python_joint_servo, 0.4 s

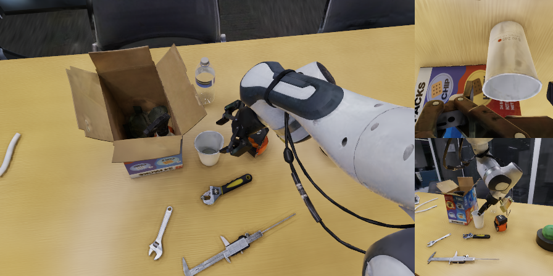R joints -8 34 14 -104 43 133 -120, 643 168 120, 2 62 -79, -100 -1 -3, 88. Camera 259 229 866, 46 -3 -89, -7 -100 0
arm.servo_j([-0.147, 0.589, 0.242, -1.822, 0.746, 2.314, -2.089])
arm.gripper.move(0.088)

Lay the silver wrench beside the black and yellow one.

arm.servo_j([-0.098, 0.359, 0.253, -2.122, 0.660, 2.409, -2.206])
